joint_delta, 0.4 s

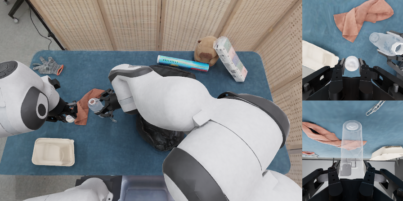R joints 31 27 12 -122 100 137 -10, 388 263 107, -12 86 -50, -99 -14 0, 50. L joints 14 -29 4 -162 1 127 -58, 308 344 191, -9 -4 -100, 48 -88 -1, 29. Camera 148 -8 853, 36 2 -93, 6 -100 0

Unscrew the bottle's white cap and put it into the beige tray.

R500500500500500500500460 L545513557474549511582471
